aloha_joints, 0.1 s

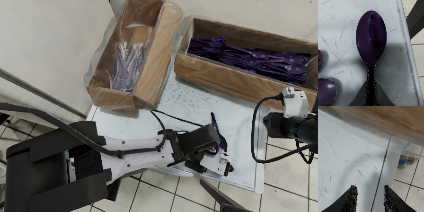R joints -5 84 46 -29 -7 -15, 315 -279 112, 39 8 -92, 19 -98 -1, 29. L joints -59 115 53 3 22 35, 159 -123 32, -9 -61 -79, -98 17 -2, 6. Camera 131 -10 613, 31 18 -93, 22 -97 -11
[-1.034, 2.001, 0.929, 0.056, 0.392, 0.607, 0.07, -0.085, 1.458, 0.799, -0.512, -0.123, -0.261, 0.31]

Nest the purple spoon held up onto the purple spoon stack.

[-1.032, 2.003, 0.930, 0.070, 0.393, 0.614, 0.00, -0.085, 1.458, 0.799, -0.512, -0.123, -0.261, 0.31]
